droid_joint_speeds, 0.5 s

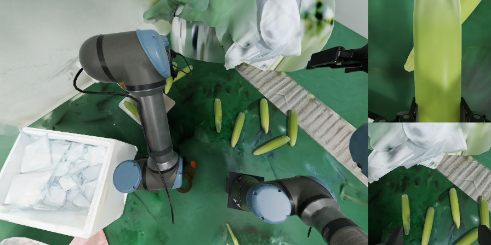R joints -72 -55 -110 -78 84 16, 377 -300 672, 48 2 -88, 1 -100 -2, 88. L joints -77 -135 -96 -40 91 18, 655 269 143, 0 0 -100, -9 -100 0, 47. Camera 77 4 1003, 28 12 -95, 16 -98 -8

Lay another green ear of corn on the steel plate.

[0.00, 0.00, 0.00, 0.00, 0.00, 0.00, 0.00, 0.24, 0.24, -0.39, 0.13, -0.02, -0.96, 0.75]
